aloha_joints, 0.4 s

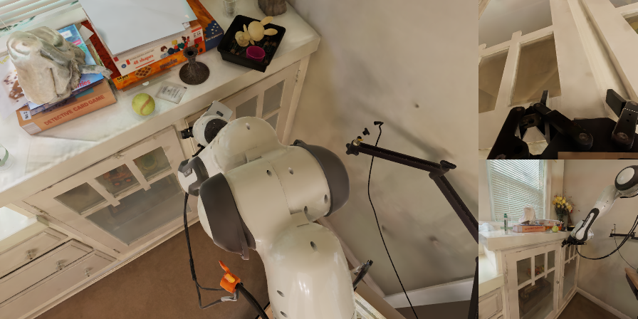R joints -29 42 3 -113 -6 194 9, 668 -306 228, 56 -22 -80, 46 88 8, 88. Camera 176 13 1138, 31 -32 -90, -72 -69 0
[-0.506, 0.738, 0.049, -1.981, -0.113, 3.378, 0.156, 1.00]

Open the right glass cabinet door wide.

[-0.541, 0.756, 0.065, -1.931, -0.116, 3.324, 0.146, 1.00]
